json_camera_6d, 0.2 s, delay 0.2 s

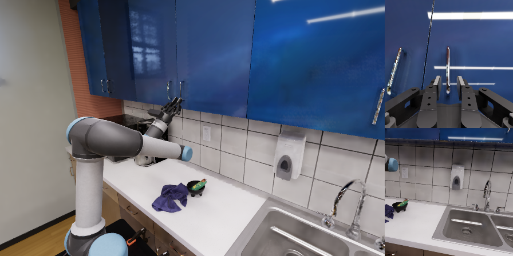R -81 -148 1002, 49 -79 36, 75 18 -63, 26. Camera 751, 0 -96 -27
{"arm": {"position": [-0.081, -0.148, 1.002], "rotation": [-0.437, -0.584, -0.685, 0.753, 0.179, -0.633], "gripper": 0.026}}

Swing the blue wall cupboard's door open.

{"arm": {"position": [-0.066, -0.177, 1.014], "rotation": [-0.466, -0.538, -0.703, 0.753, 0.176, -0.634], "gripper": 0.026}}
